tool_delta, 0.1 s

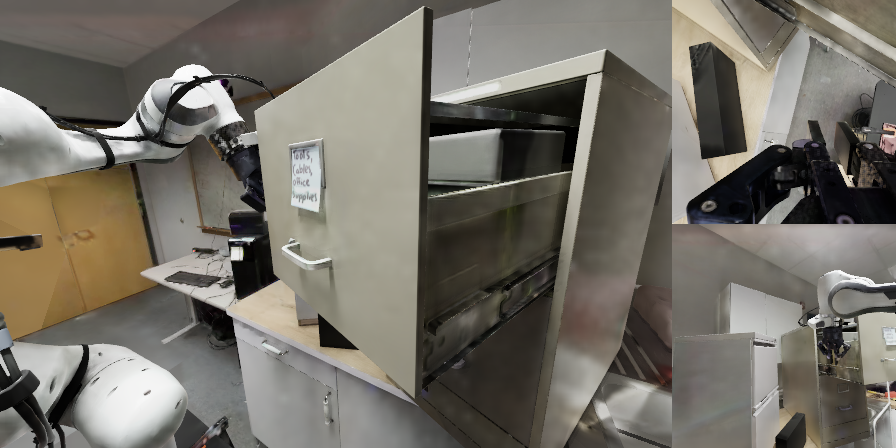R -131 118 584, 46 89 -1, -36 17 -92, 17. Camera 652, -1 23 97, 100 5 0

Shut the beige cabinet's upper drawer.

R524560429506503519487
